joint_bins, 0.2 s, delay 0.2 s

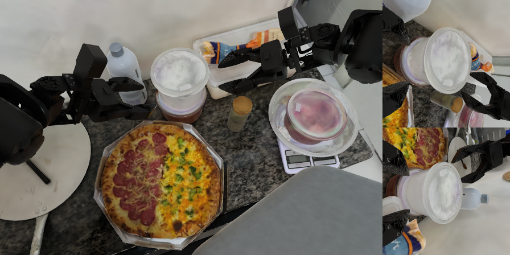R joints -105 -67 122 -101 -73 1 33, 514 -148 172, 32 81 -50, 93 -37 0, 60. L joints -89 54 -92 -100 67 29 -32, 521 49 168, 19 -76 -62, -97 -25 1, 62. Camera 151 62 754, 39 -14 -91, -33 -94 0

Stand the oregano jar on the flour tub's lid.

128 122 128 123 131 129 128 168 128 128 128 128 128 128 128 169
